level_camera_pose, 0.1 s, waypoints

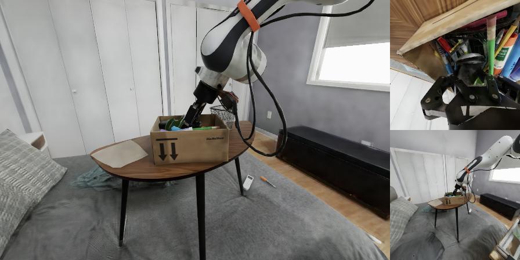R -32 180 602, -48 87 14, -28 0 -96, 58. Camera 261, -1 31 95, 100 3 0
R492545401452587514472500404058

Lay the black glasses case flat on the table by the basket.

R492545401452587514472500404018
